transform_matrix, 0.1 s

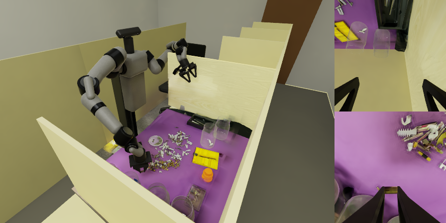R 399 -410 65, 2 0 -100, 65 76 1, 17. L 360 172 343, 57 3 -82, -2 100 3, 89. Camera 785 -761 769, -46 69 -56, 83 56 0
right matrix: -0.762 0.647 0.023 0.399 0.647 0.762 -0.003 -0.410 -0.019 0.013 -1.000 0.065; gripper: 0.017
left matrix: -0.820 -0.015 0.572 0.360 0.002 1.000 0.030 0.172 -0.572 0.026 -0.820 0.343; gripper: 0.089

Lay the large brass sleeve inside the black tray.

right matrix: -0.762 0.647 0.009 0.396 0.647 0.762 -0.005 -0.410 -0.010 0.002 -1.000 0.065; gripper: 0.000
